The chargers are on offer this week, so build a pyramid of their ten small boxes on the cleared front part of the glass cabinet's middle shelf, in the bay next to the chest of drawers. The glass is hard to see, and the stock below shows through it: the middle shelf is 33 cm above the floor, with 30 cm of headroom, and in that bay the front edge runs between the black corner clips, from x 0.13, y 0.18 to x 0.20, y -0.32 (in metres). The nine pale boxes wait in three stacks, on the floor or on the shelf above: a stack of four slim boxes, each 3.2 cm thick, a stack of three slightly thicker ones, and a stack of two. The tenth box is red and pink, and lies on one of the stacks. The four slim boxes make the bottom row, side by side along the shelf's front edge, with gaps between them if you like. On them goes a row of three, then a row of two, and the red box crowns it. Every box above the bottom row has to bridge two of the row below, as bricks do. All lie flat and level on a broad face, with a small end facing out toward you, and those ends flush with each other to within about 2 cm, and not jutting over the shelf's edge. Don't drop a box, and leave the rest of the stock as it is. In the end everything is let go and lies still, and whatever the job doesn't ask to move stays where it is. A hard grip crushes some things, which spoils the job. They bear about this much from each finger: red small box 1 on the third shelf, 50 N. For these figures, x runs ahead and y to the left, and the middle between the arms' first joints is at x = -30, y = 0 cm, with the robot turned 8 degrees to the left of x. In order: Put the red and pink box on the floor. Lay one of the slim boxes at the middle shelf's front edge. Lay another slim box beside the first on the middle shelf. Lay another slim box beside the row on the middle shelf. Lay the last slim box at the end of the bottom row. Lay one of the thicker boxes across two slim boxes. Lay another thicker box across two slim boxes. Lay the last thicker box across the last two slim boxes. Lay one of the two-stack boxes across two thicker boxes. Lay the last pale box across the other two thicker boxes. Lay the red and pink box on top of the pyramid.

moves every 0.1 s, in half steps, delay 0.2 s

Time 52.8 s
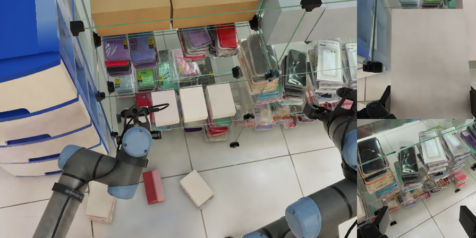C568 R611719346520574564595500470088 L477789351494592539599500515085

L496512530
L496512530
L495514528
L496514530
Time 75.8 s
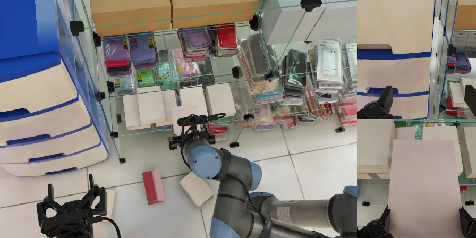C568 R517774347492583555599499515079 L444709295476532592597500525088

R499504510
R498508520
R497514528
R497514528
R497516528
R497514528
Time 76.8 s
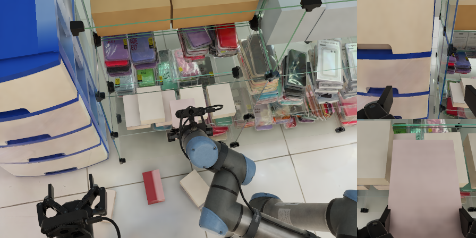C568 R516778355491583555599500516079 L444709295476532592597500525088

R497514528
R497514528
R496514530
R496514530
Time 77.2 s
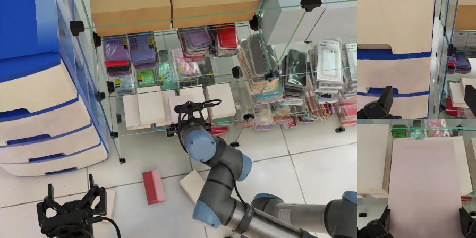C568 R515780360491583555599500516079 L444709295476532592597500525088

R497514528
R497512528
R497512528
R496512530
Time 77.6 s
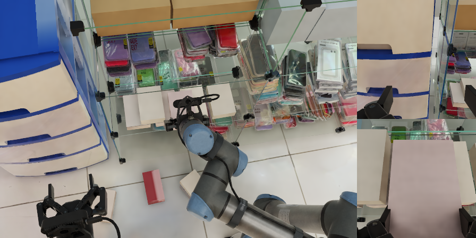C568 R514782365492583555599500516079 L444709295476532592597500525088

R497510528
R497512528
R497512528
R494512530
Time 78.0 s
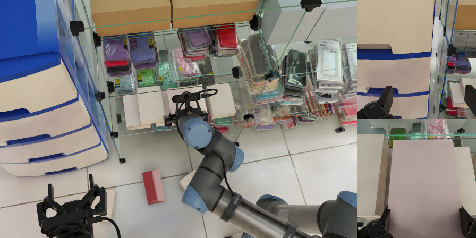C568 R514785370492583555599500516079 L444709295476532592597500525088

R497514526
R497518524
R498516514
R499516506
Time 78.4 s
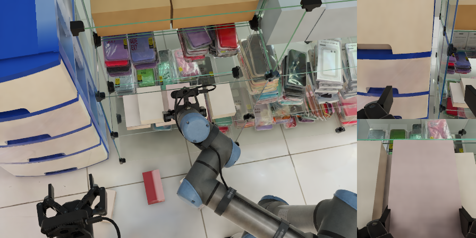C568 R513787375492583555599500516079 L444709295476532592597500525088

R500508498498500500514
R502506496498500500509
R504494480498500500509
R506480470
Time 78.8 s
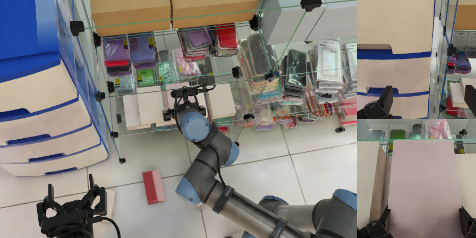C568 R512789376491583555599500516082 L444709295476532592597500525088

R509464447
R510456435
R511450425
R511452427
